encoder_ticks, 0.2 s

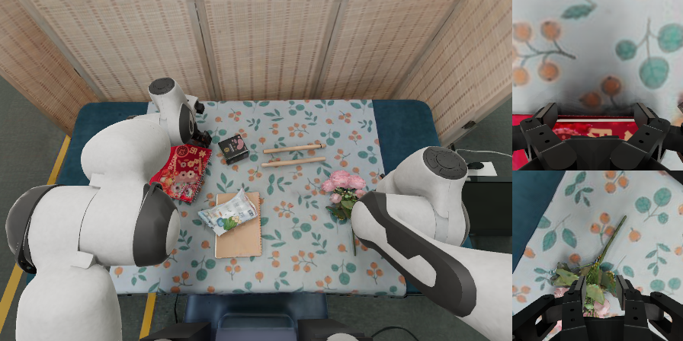R joints 7 -14 -21 -158 -9 144 97, 377 -336 153, 0 0 -100, -51 86 0, 34. L joints -13 47 10 -92 -16 141 -22, 698 200 14, 5 -4 -100, -29 -96 3, 85. Camera 194 -26 878, 41 0 -91, -3 -100 -1
2128,1885,1805,256,1951,3684,3156,34,1905,2587,2167,1001,1870,3652,1796,85

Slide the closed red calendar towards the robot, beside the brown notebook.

2128,1885,1805,256,1951,3684,3156,34,1884,2539,2184,919,1902,3652,1807,85
